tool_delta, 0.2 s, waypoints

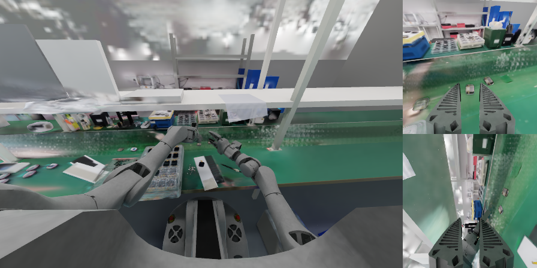R 61 422 668, -54 0 84, 0 100 0, 53. L -30 505 763, 14 60 79, 98 0 -18, 58. Base. Camera 594, 0 52 86, 100 1 0

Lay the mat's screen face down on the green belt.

done
